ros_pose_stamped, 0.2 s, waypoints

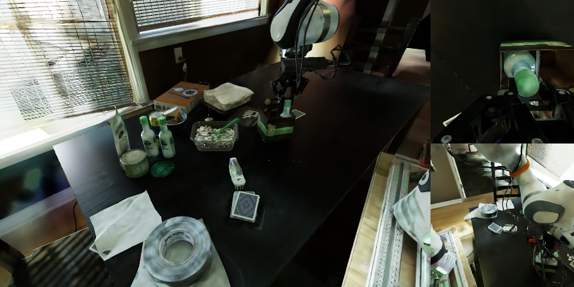R 455 -254 159, -4 0 -100, 73 68 -2, 33. Camera 186 498 531, 52 -62 -59, -78 -62 -4
pose: {position: {x: 0.4549, y: -0.2540, z: 0.1590}, orientation: {x: -0.401, y: -0.916, z: 0.006, w: 0.017}}
gripper: {position: 0.0326}

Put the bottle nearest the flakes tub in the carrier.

pose: {position: {x: 0.4537, y: -0.2542, z: 0.1586}, orientation: {x: -0.402, y: -0.915, z: 0.005, w: 0.017}}
gripper: {position: 0.0444}
